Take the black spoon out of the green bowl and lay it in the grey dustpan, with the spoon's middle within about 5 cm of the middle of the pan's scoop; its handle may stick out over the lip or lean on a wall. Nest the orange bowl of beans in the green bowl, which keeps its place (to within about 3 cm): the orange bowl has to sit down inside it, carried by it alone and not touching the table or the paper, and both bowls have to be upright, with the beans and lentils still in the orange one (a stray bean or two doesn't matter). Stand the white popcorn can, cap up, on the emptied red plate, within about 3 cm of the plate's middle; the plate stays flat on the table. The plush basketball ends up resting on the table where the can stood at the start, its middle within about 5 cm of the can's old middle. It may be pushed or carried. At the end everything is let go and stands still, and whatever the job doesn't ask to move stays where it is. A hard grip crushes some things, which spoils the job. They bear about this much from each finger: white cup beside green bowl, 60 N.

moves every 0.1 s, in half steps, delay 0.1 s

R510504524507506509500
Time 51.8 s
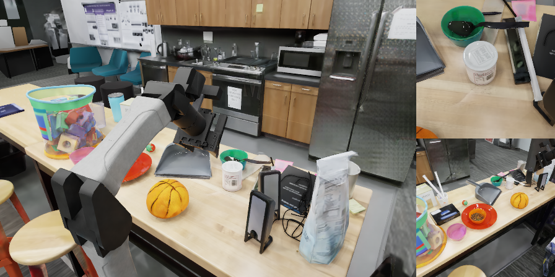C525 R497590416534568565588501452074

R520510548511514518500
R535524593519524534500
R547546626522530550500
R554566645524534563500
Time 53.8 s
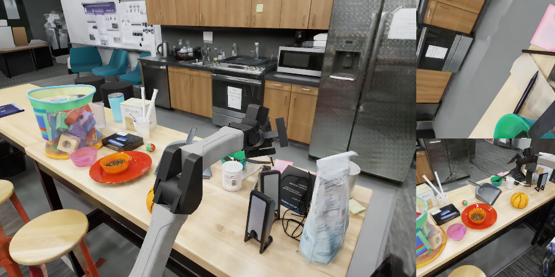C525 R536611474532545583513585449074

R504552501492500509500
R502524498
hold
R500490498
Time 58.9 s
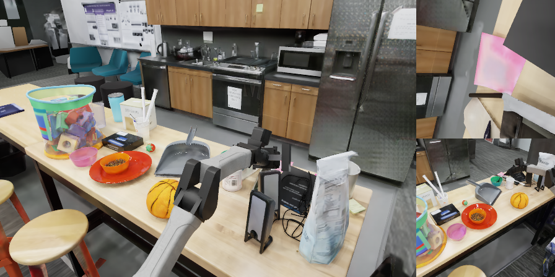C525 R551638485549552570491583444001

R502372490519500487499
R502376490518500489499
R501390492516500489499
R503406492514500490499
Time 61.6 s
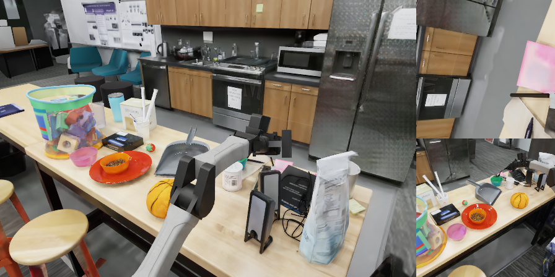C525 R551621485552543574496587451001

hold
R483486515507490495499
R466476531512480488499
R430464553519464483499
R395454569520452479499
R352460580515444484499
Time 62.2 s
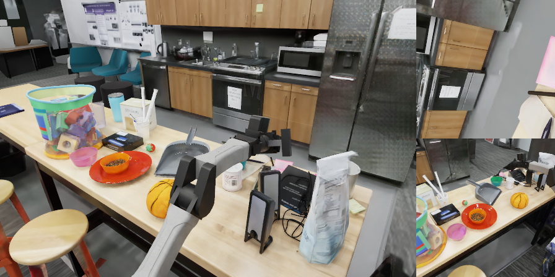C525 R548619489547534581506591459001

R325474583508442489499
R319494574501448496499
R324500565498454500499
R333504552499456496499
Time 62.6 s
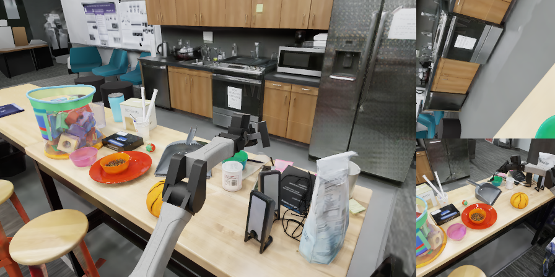C525 R522619502523532592518592464001

R340506545501458492499
R363518529507458483499
R383538516510460477499
R420558502503468480499
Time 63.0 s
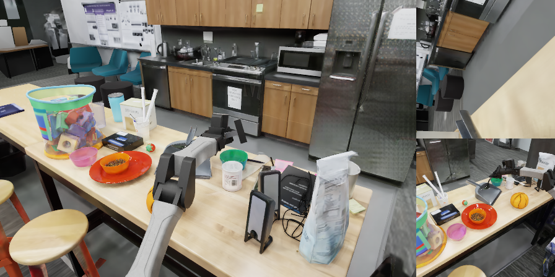C525 R497624510503530595529591471001

R449542499503478482499
R475512506511486486499
R486518512508492489499
R486522508501494494499
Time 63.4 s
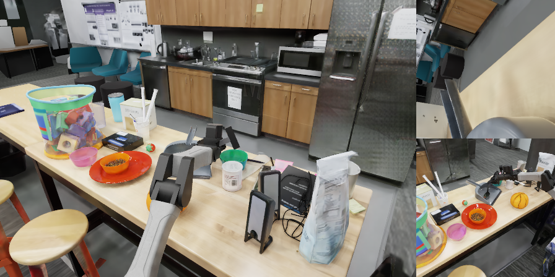C525 R490632510495528596538589476001

R487522506
R487510504
R487498504
R487492504
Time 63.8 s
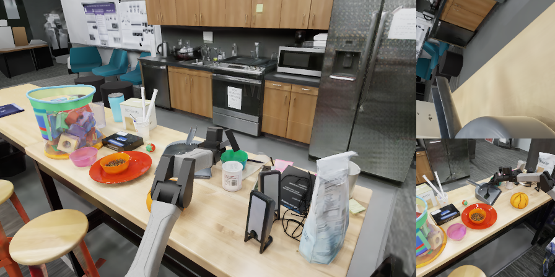C525 R490636511494529596539589476001

R487494504
R487492502
R491492503
R496492501
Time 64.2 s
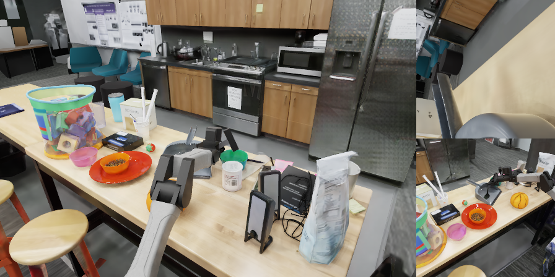C525 R489636511493529596540589476001

R502492500
R504492501
R502492500
R502492500
R502492500
R502492500
R502494500
R502494500
R502494500
R502494500
R502494500
R502494500
R502494500
R502494500
R502494500
R502494500
R502494500502500500531
R502494500502500500531
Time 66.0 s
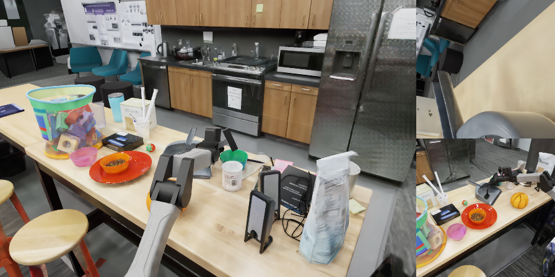C525 R488636511493529596540589477005

R502494500502500500524
R502494500
R502496500
R502496500
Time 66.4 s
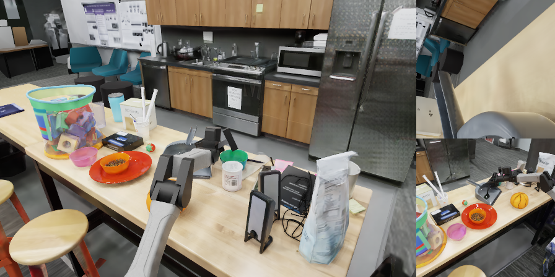C525 R488636511493528596540589477032

hold
hold
R504490478
R509482459
R490476439497498495500
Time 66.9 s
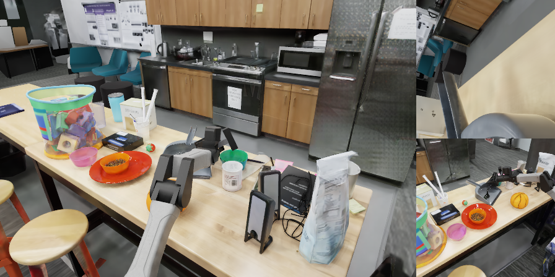C525 R488635511492527596541589479032

R482460430500494490500
R452434437509486473500
R424424446513476462500
R399426452513470447500
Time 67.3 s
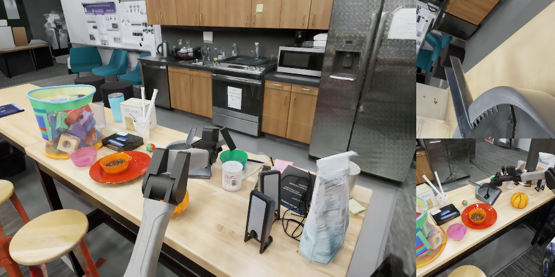C525 R485631502491527596546587480032

R367436457515462440500
R348456461513458435500
R348474461512458433500
R354500466512460433500
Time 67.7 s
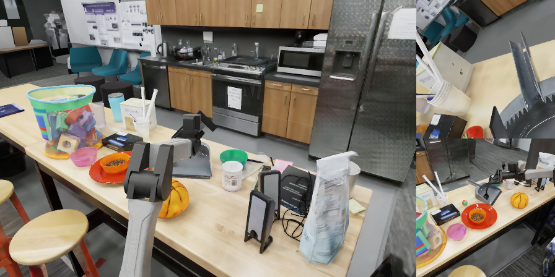C525 R465617498479521596571571500032

R359518469512462431500
R359534469512464431500
R361542468512464429500
R369542459514466429500
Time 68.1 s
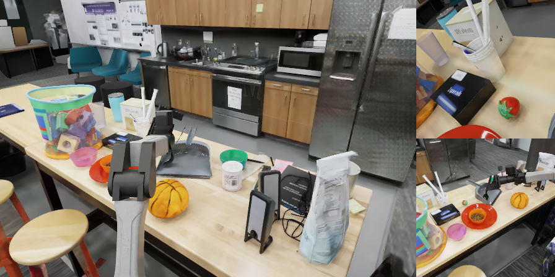C525 R439618495463522590586545524032

R376538452519468428500
R382536441519468428500
R386532433521468428500
R397528429520470430500
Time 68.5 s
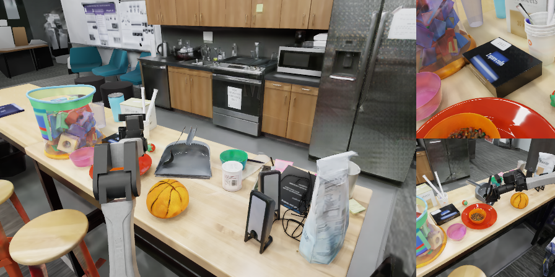C525 R414624488452529583587513547032

R407526429520472434500
R435522442518480444500
R457520454514486454500
R491516470509496469500
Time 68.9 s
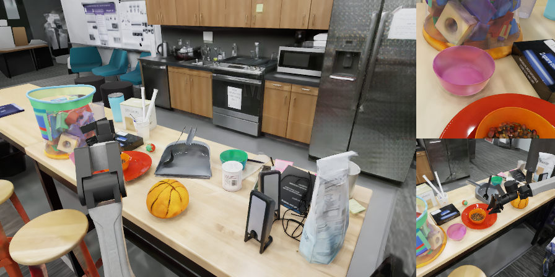C525 R395627479446535576577484562032

R512512480503502480500
R519506485502504488500
R517502485502504490500
R515504484499504492500
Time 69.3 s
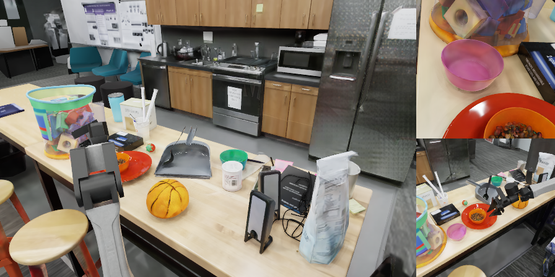C525 R393628478447537576574476563032

R515504484499504494500
R510502488
R506504491
R501506494
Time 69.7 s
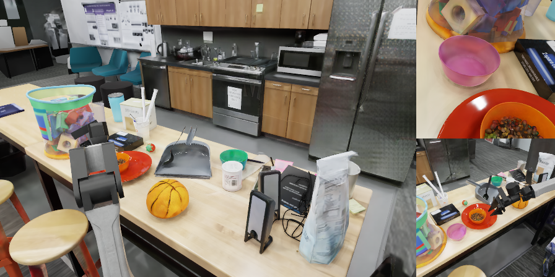C525 R395628476449538577574474562032

R499506496
R496504497
R496502499
R496500499
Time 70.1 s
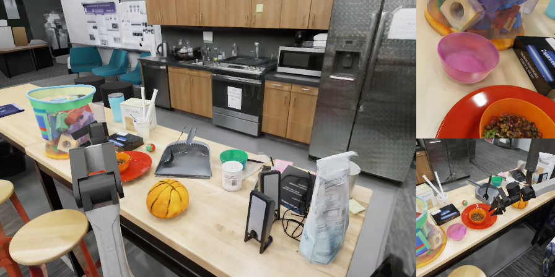C525 R395629476450539577574474562032

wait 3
R489510516
R480520533
R465536559
R455556582
R460572576
R469574564494504499500
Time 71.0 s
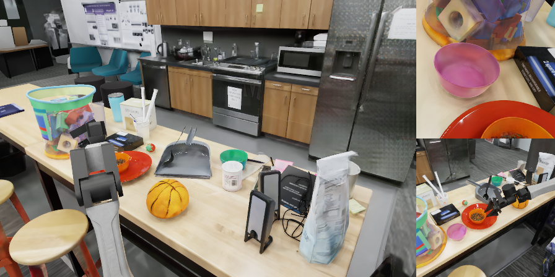C525 R390630483448537577574473562032

R475560552
R475546548
R478544545
R479550541
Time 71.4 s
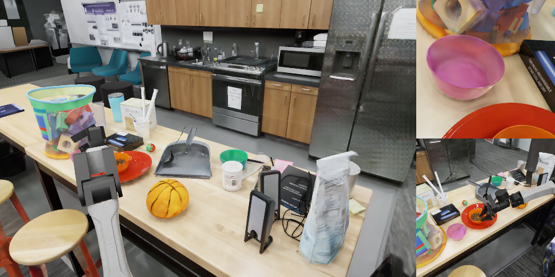C525 R386637490449538577574473562032

R487550530
R490544521
R493532515
R493524515
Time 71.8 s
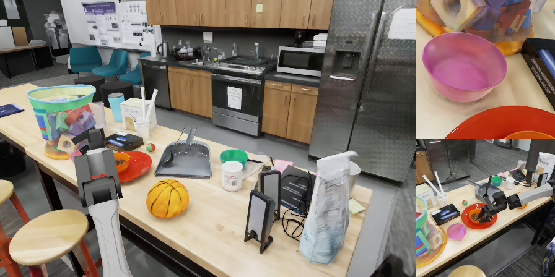C525 R385640492450539577574473562032

R493524515
R495526515
R496528510
R499524506
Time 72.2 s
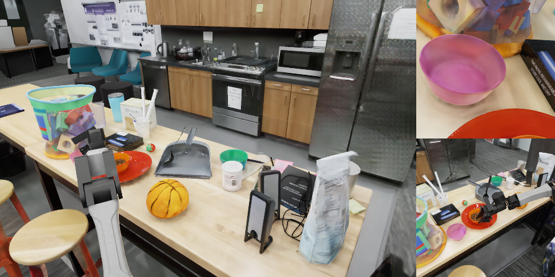C525 R384641494450538577574473561032

R499510504498500500468
R499496504500500500468
R500490502502500500484
R500494502502498500495
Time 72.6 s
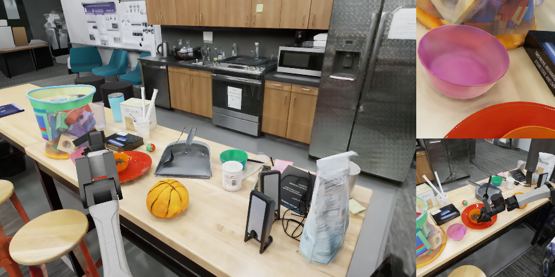C525 R384644494450540577575474561006

R500496500502498500495
R500496500502498500495
R508476501
R516456503500500500495
R528428505
R533400508506500501495
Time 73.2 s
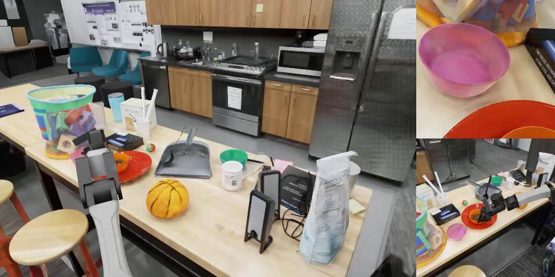C525 R385644493451543576574475562006

R535392508510500504495
R541392509511500504495
R533410506511500504495
R524416504513498504495
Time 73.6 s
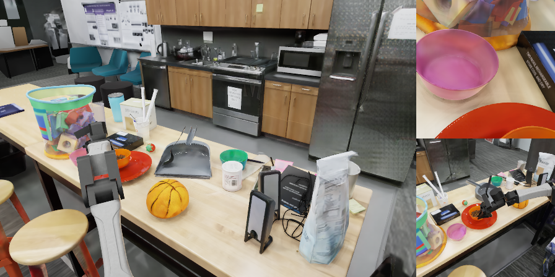C525 R388638494452545575575476562006

R512422500514496502495
R509424497512496502495
R511424498514496502495
R510426500514496502495
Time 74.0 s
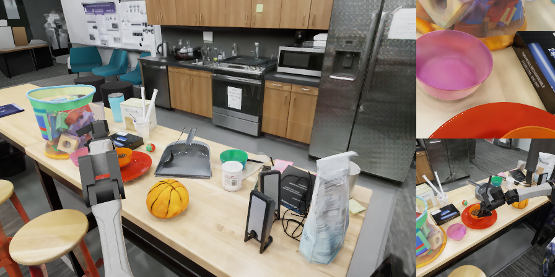C525 R389637494452545575575477562006

R510432500512498502495
R510444500510500502495
R508466499506500501495
R502490498
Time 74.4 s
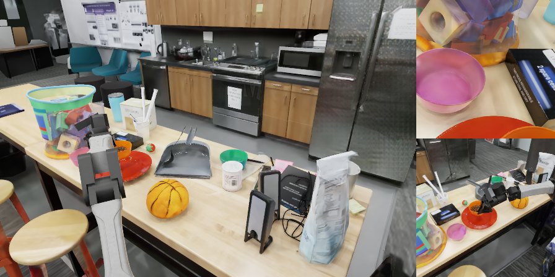C525 R390628495450540577574474561006

R500510500
R498518500
R498518500
R500516502
R500516500
R498516502
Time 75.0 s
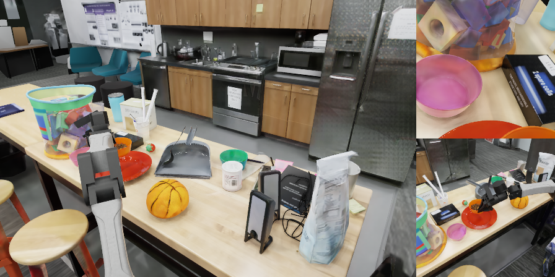C525 R390626494450539577574473561006

R498514502
R500514502
R500514502
R500514502
R500514502
R498512502
R500514502
R500512502
R500512502
R498512502
R500508502
hold
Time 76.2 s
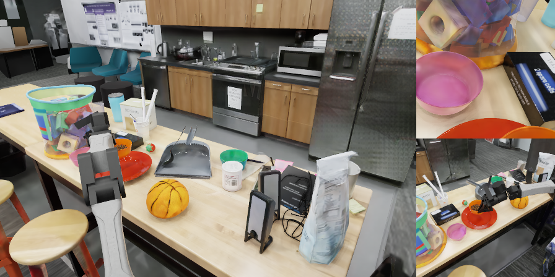C525 R390627494450540577574474562006

hold
R500494500
R500496500
hold
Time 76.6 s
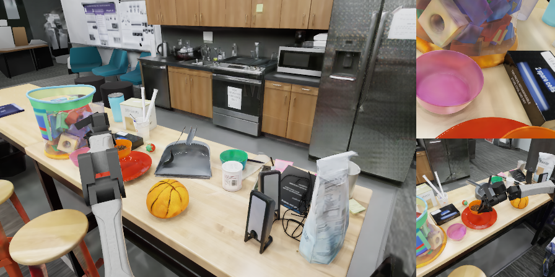C525 R390628495450540577574474562006

hold
R521496494500502502495
R543496487500504500495
R583496476500506500495
R616486461498510500495
R640456455504510501495
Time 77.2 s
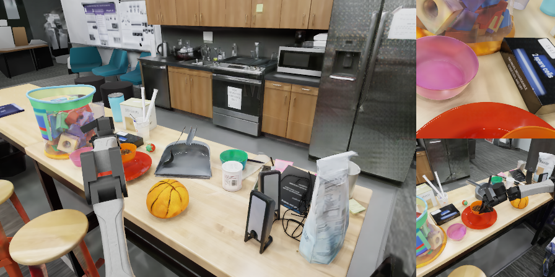C525 R397633494452542577576475561006

R649432451510510500495
R647426450512508500495
R642436452510508500495
R637450457507506497495
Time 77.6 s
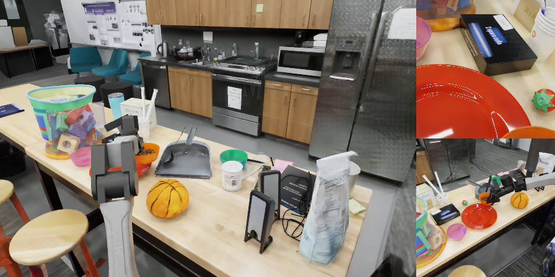C525 R423628489459541582581475553006

R637458461503506496495
R633456468503506496495
R632448474503508496495
R632434486505508497495
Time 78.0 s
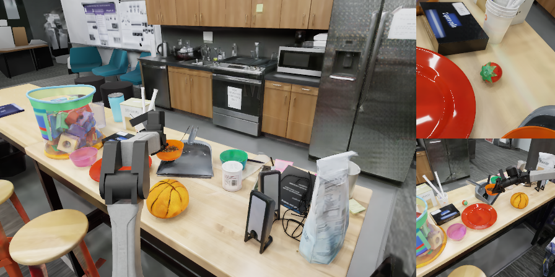C525 R448625486466542584585476547006

R630410502511508496495
R626392522517508495495
R622414531511508496495
R622460535502512498495
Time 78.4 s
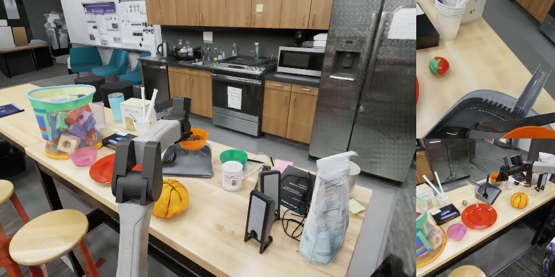C525 R472610487474539588589473537006

R625486538498516498495
R614512534498518498495
R602520532500522498495
R577548524500524498495
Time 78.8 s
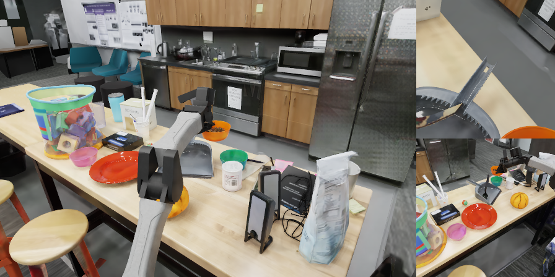C525 R493607494484539591592473528006

R562572519500530498495
R551598511494532501495
R543614495487532506495
R545576500493528503495
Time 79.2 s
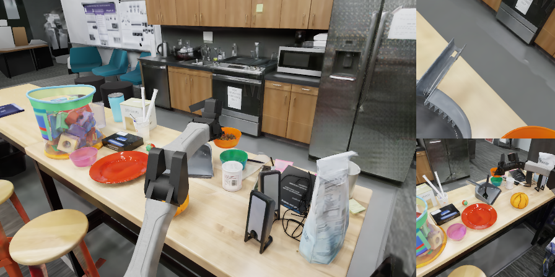C525 R503618499495537593594471517006

R544562502495522503495
R544558506496516501495
R545574508491512503495
R535580506491508505495
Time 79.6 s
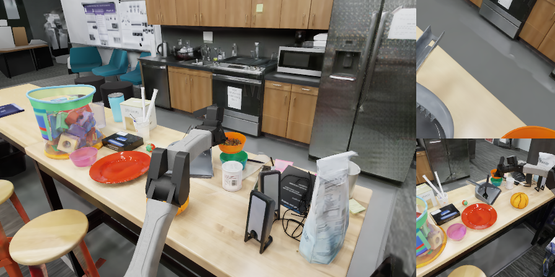C525 R508624501503536593595470508006

R526566504493506503495
R516542503
R508534499
R505536497
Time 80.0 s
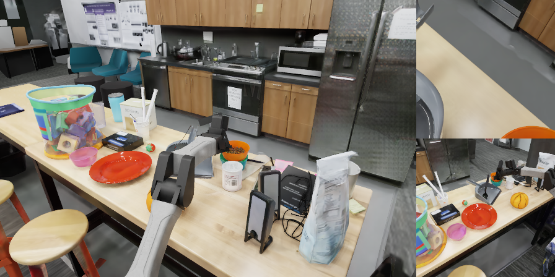C525 R512632502504537593595471507006

R504544490493504503495
R502546488491504505495
R502542490491504505495
R502536490493504503495
